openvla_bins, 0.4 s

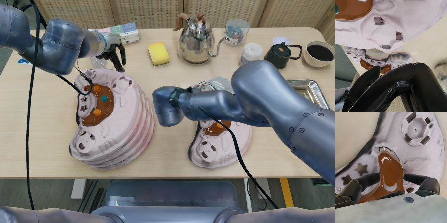R 162 -34 770, -3 47 88, 63 -67 39, 38, tips 1 96 117, -10 127 142, -19 80 94, -33 81 77, -49 81 65. L -137 -136 684, 54 56 63, -3 -74 68, 31, tips 14 94 114, 36 120 138, 34 77 90, 45 78 69, 61 79 61. Camera 700, -1 -52 -86

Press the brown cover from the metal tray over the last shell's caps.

128 128 128 128 128 128 126 128 127 129 128 128 128 128 128 128 128 128 128 128 128 128 128 128 128 128 128 128 114 129 127 131 128 131 129 128 128 128 128 128 128 128 128 128
